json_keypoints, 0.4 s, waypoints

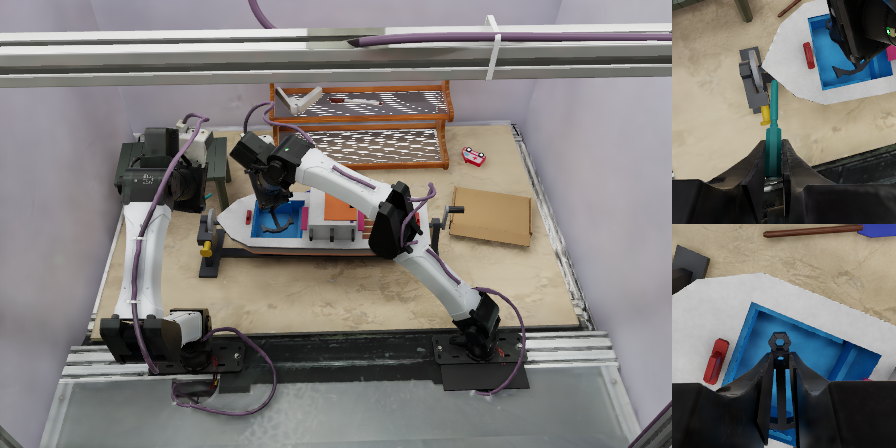R 315 151 157, 55 21 -81, 36 -93 0, 15. L 196 278 295, 69 -18 -70, -26 -97 0, 11. Camera -638 29 1172, 66 -2 -75, -4 -100 0
{"right": {"points": [249.5, 126.3, 254.1, 308.8, 167.4, 156.6, 321.2, 134.7, 156.7]}, "left": {"points": [113.3, 299.7, 379.5, 192.0, 262.4, 295.4, 200.0, 292.7, 295.3]}}

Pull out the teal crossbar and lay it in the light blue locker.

{"right": {"points": [249.2, 127.2, 229.7, 311.1, 161.7, 132.3, 318.2, 143.0, 132.3]}, "left": {"points": [113.3, 299.7, 379.4, 193.4, 267.9, 295.3, 198.5, 287.3, 295.2]}}
